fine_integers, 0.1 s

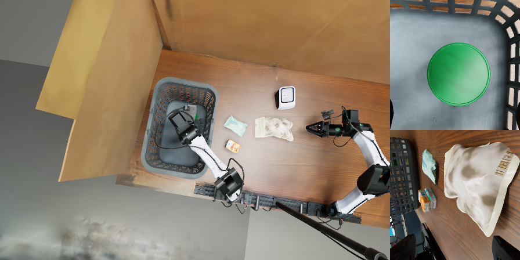R 404 -81 118, -2 87 -50, 0 -50 -87, 60. L 339 534 164, 46 4 -89, 10 -100 0, 89. Camera 129 475 1315, 14 2 -99, 16 -99 0
40422,-8072,11848,-20959,-53,209,5977,33859,53364,16371,-30290,-1466,-7458,8858

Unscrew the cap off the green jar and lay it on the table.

40428,-8070,11865,-20961,-71,192,6046,33872,53394,15502,-30475,-1510,-7135,8760
